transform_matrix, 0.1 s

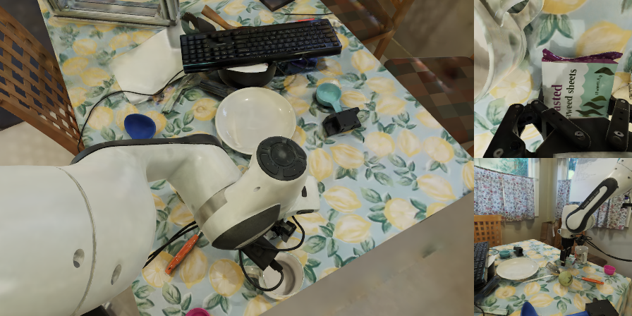R 641 -99 19, 0 1 -100, 0 100 1, 77. Camera 462 -176 717, 34 29 -89, 66 -75 0
matrix: -1.000 0.004 0.002 0.641 0.004 1.000 0.007 -0.099 -0.002 0.007 -1.000 0.019; gripper: 0.077

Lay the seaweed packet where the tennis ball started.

matrix: -1.000 0.023 0.001 0.646 0.023 1.000 0.005 -0.098 -0.001 0.005 -1.000 0.015; gripper: 0.076
